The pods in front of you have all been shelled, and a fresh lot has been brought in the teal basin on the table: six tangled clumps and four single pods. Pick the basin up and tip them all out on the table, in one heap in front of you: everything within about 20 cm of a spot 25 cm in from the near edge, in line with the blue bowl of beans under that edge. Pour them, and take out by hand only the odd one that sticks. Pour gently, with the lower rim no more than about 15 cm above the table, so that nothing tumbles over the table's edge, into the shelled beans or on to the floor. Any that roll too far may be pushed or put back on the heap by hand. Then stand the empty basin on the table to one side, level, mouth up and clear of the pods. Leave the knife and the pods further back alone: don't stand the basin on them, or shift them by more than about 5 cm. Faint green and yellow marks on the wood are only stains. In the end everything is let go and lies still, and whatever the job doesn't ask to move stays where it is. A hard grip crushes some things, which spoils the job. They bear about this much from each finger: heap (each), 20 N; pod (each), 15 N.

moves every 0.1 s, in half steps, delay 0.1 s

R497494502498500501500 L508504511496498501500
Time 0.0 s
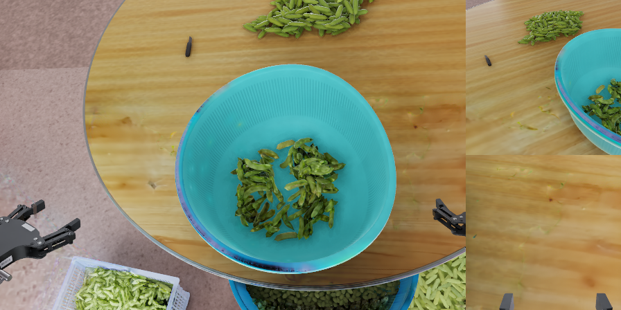C560 R564690323494561579600501508070e570679196 L405651313540556572587501451071e394656199

R495486506497498502500 L518508521492498503500
R493474510496496505500 L540514543486498505500
R492470513495496506500 L555520559480494507500e461472572
R495468516495498506500 L554514555482498506500e441434552
R499472516494498505500 L538512541486500505500
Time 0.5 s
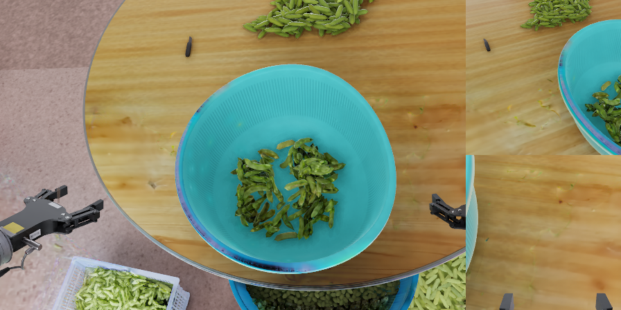C560 R561686324488563576599507510070e575678202 L413654323536565567589497455071e389652209

R499470516491496504500e606454548 L527522540484496509500
R497464520491494504500e592450556 L534524542482496509500
R495456526489492506500 L534518542484496509500
R493450530487492510500 L528514541486496508500
R486444538484492515500e559434585 L526510535489498506500e484428555
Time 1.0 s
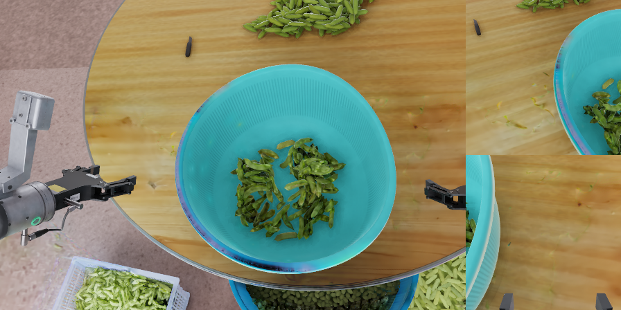C560 R558678327478570568597518514070e595667215 L423659333531575558591495459071e378634222

R484442545480490517500e553424593 L518504531492496506500e490442547
R483446553478490521500 L513506530492496506500
R478450557475488524500 L521504532492498503500
R473466558474486525500e529398586 L532502536491498502500e513482560
R479478558474488525500 L529504536491496504500e514470562
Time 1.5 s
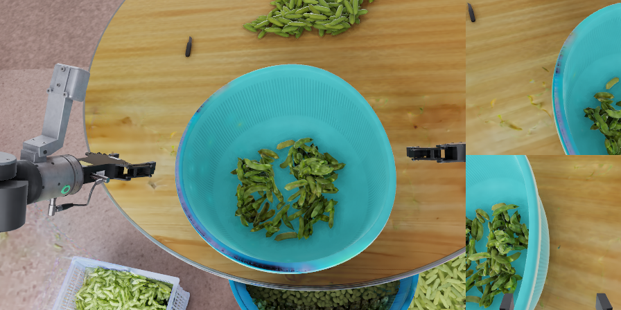C560 R549668337454575547588543518070e604650237 L429663340527582551592494462071e379626236

R488494551476492521500 L531502544491496504500
R488502544480492517500 L539506548488496504500
R492508536484494512500 L545510554485496506500
R493512530486494511500 L547512560483496508500
R493508520490496507500e485444534 L536508548488496507500
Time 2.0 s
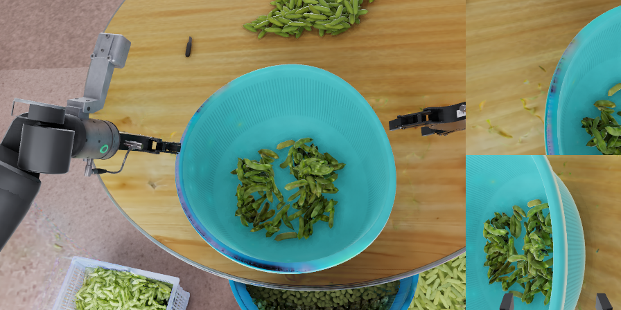C560 R543669347435571527576564515070e606628252 L439667351521589541594493467071e385620254

R501506514496498501500 L524502535494496505500
R499500508 L510500517
L505500504e505488506
Re500490503 Le498490501
Re500490503
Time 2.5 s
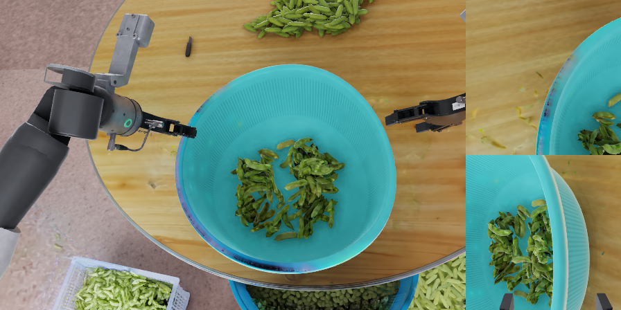C560 R542670349433571523574566514070e604622257 L443668357518591537595493469071e392616264

hold
hold
hold
hold
hold
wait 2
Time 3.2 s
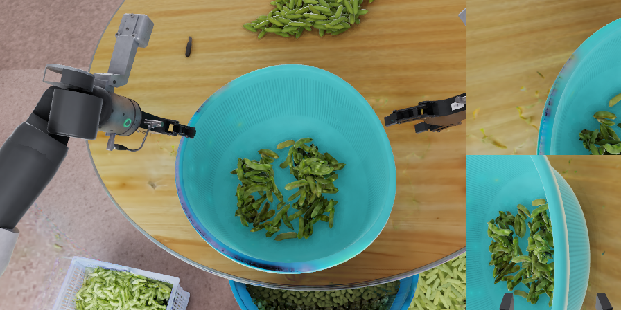C560 R542670349433571523574565515070e604621257 L443667357518591537595494469071e392616264

R490514503500500500488 L502518506500500500488
R479528506500500500488 L507536512499500498488
R465546506497500500487 L514556515497500500486
R456556508497498500493e474504522 L516564518499500498492e516506515
R458550507497498500488e476498521 L515558516499500498488e514498515
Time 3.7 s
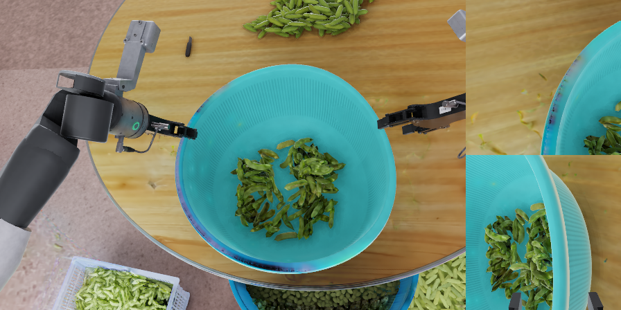C560 R537675351433570524574566514055e602623258 L444675360519591537595493470055e393618265

R468538507499498498491 L505546514500500503491
R476522508502500499481 L508530511498500501480
R482520503499500498485 L508524507497500500484
R489514498497498500461 L504514505500500500461
R490508497500498500468e498484507 L504510502500500500468e501480504
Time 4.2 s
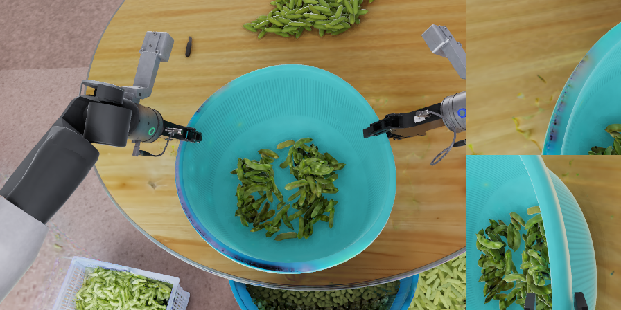C560 R532682353433571523574565514025e597623262 L446683363519591537595493470027e396619268

R493504498500500500483e501484504 L500506500500500500480e501480504
R495502496499498498484 L497506500498500501480
R492502496500498500483 L499506498498500501480
R492502496 L499506498
R492502496 L499506498
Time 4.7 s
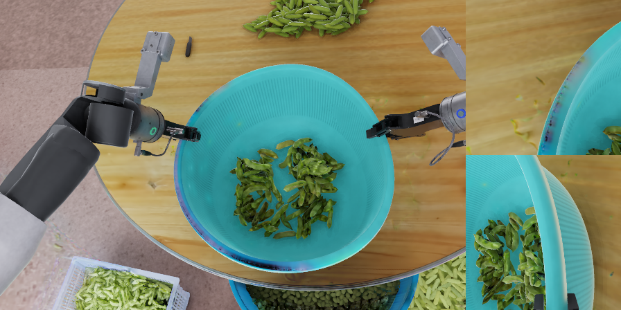C560 R532683354434571524574565513018e597621262 L446684363519591537595493470022e396616269

R493502498 L499506498
R493502498 L499506498
R493502498 L499506498
R495502496 L499506498
R495502496 L499506498
R495502496 L499506498
R495502496 L499506498
R495502496 L500506497
R495502496 L500506497
R495502496 L499506498
R496502498 L499506498
R496492498 L500494497
R495480496 L500484497
R498466501 L501470502
R503450508 L506456505
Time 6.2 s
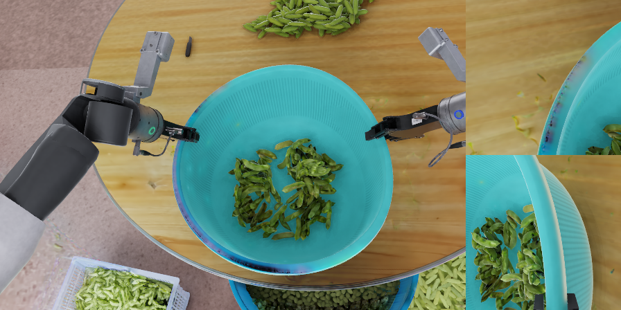C560 R531683353434572522575564513018e598621262 L446683362518592536595493470022e396615268

R509436518510500503490 L512444513512500499490e494470499
R514432525517498502490e515460494 L516438518519500498490e490470493
R516432528526498501490e523462488 L517438520525498496490
R520432533533498498490 L523440520529498496490
R522436533536498498490 L526444521535498496490
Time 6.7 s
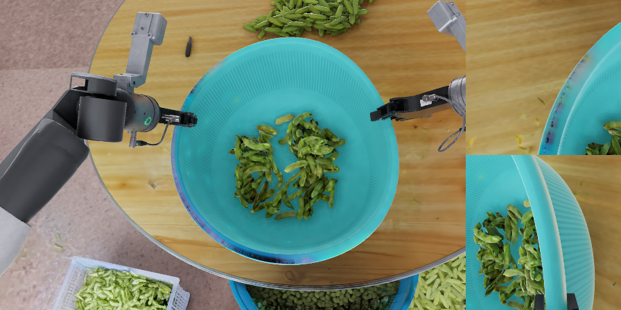C560 R533671357434569530575561523018e600615261 L448671366518586548596496471022e393611266

R524438535539498498490 L528446521539498496490
R525442536540496500490 L528450521539498496490
R528444537540496500490 L528452521539498496490
R528448537540498503490 L531458522540498497490
R528452537540498503490 L531462522540498497490
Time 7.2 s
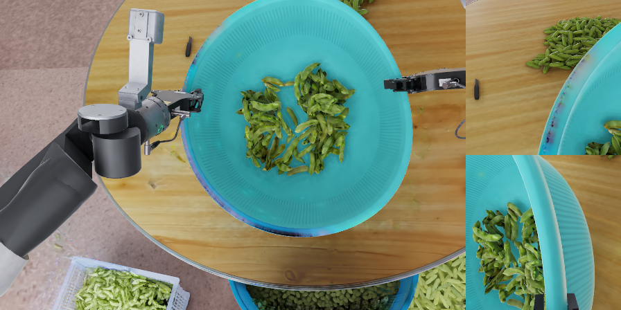C560 R539659366435557550576547545018e606614256 L454658372518563576596504474022e390613262

R528460537541496502490 L530470520540498497490
R528464537544496499490 L529472518540498497490
R528472534544498499490 L530480517543498498490
R530480533546498501490 L530484517544498499490e520550510
R529486528544498502490e495540496 L531492514542498499490e525556514
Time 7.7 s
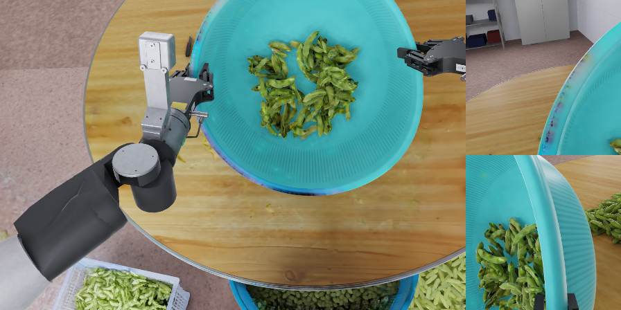C560 R545651375433534566574524563018e608617254 L459650378516527595597512480022e391619263

R525490526543498500490e490542503 L527496512542498496490
R518490524544498502490 L520494513543498498490
R516490521543500500490 L518494511542498499490
R514490515543500500490 L516494508542500499490
R510488510544500502490 L511492504542500499490
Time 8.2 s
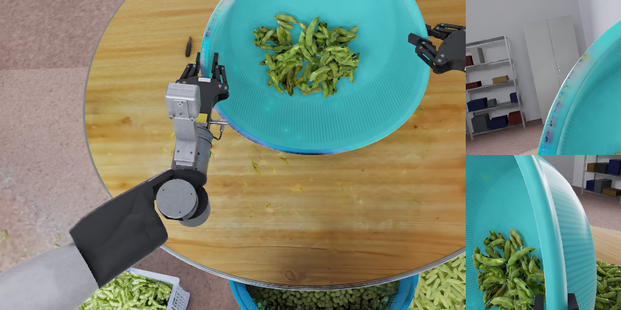C560 R549648380431505572572496569018e604626255 L464647382514488598598518488022e399631266

R506494505538500501490 L508496501537500500490
R504496502536502501490 L506498498534500499490e543548508
R503496498531502502490 L505500494530500500490e540546503
R502498493526502501490 L506502491526500498490
R505498484524502499490 L507502482524500499490
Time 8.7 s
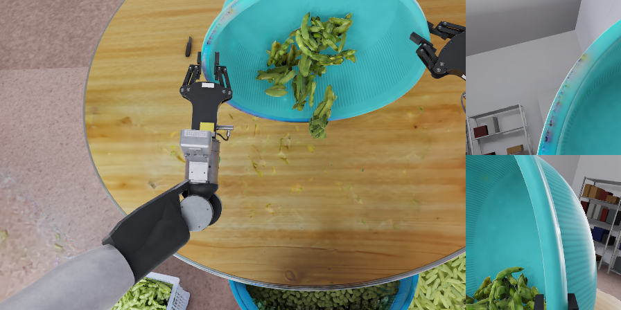C560 R550647380431481570572475565018e597634258 L464646381514457589598521495022e408641269

R505498476526500501490 L507500472524500499490
R504502469523500500490e494528489 L506504468520500500490
R504506465520502500490 L506508465517502500490
R506504461518502501490 L507506462520502500490e518540481
R507506462518500501490 L508508461519502498490e522546476
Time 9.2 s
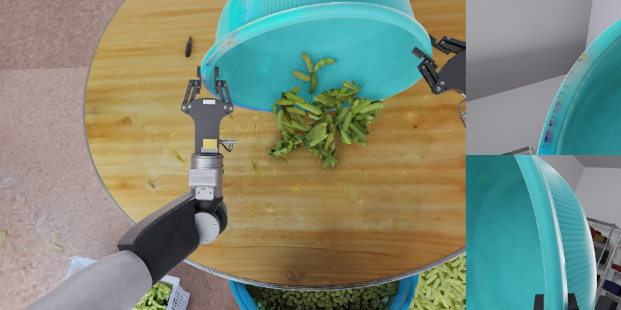C560 R550647372431467564572462558018e595640257 L464646373514439578598522500022e414647268

R505506466517500500490 L505512464516500498490
R503506470517502500490 L505508466516500498490
R504498472517500500490e490526487 L507498472516500498490
R504494475517500500490e487528490 L506496475514500499490e524534479
R506486478518502501490 L506486478516502501490e525536476
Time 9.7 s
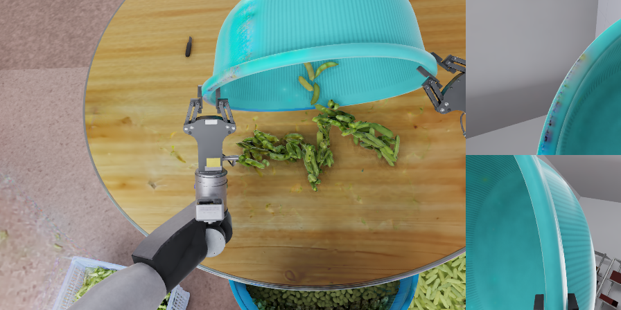C560 R550648364431457558572453551018e594645254 L465647364514427567598521503022e419655265

R502484479517500500490 L502484479516500498490
R503476478518500501490 L505476476519500498490
R506472478520502503490 L508472477520500500490
R504472479520502503490 L506470478519500498490e530528483
R504474479518502501490 L504474479516500498490
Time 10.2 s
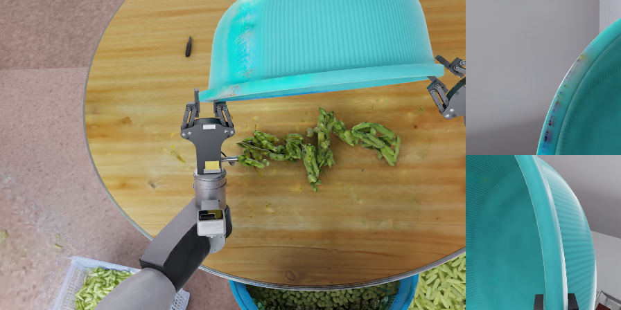C560 R550642358430448550572445543018e588654251 L465641358515417554597521506022e424660262

R502478483514502502490 L502478483513500498490
R502480486512502503490 L504480485512500499490
R501484492508500501490 L503486490509500498490
R502488496 L502488496e522516486
R496488501 L498486501499500498490
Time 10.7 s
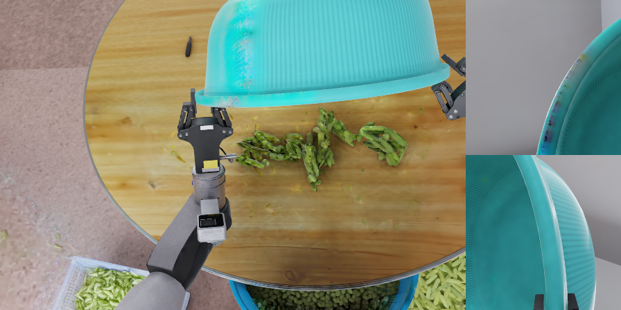C560 R550637354431443544572442537018e581659250 L465636354515412545598520508022e429665258

R489486506497500500490 L492484503
R476478515487500500490 L480476513487500500490
R466474525479500498490 L471470524478502501490e446504468
R458468531473500498490 L463464528473502500490e431494465
R455464536466500498490e498512487 L459460536468502501490
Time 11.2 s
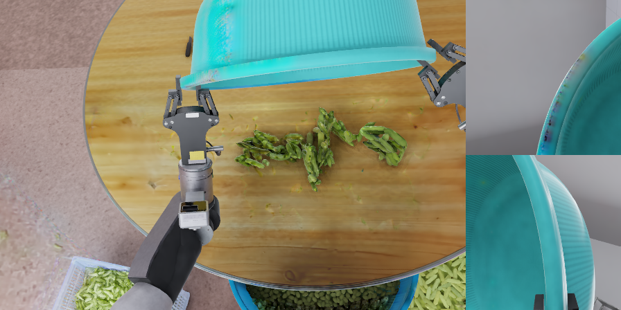C560 R543631360432450553573449546018e581662247 L457631361513421560598520506022e420665252

R452464539463500498490e495506496 L459458538464502502490
R453466540463500498490 L457460540464502502490
R456472538466500498490 L461466534467502502490
R459474536469498498490 L464468529471502502490
R472480526479498498490 L476474521480502500490e472482489
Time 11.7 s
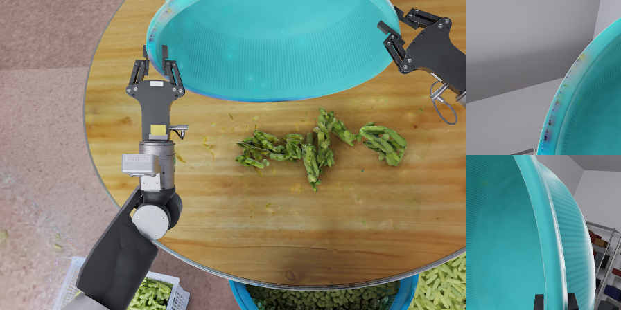C560 R533626370431470566573466560018e580662247 L447626371513444582598521498022e404658247

R480482517489500498490 L485478514488502501490e487492492
R490492510 L494486505
R495496504 L500488497
L503494498
L503494498
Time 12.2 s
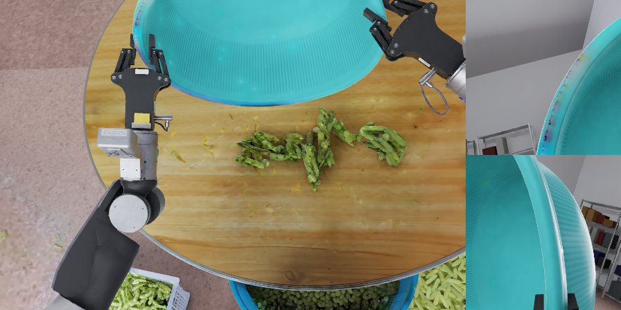C560 R529623373431476568572470562018e580660250 L444623374514451586598521496022e400656246

L503494498
L505494496
L506494498
L504494499
L502496499
L502496499
L503496500
L503498500
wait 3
R496502505493500500490 L498500507494500499490
R491502512487500500490 L492500513487500500490
R480498520477500500490 L481498524477500500490
R472498529471500502490 L474498535473502500490
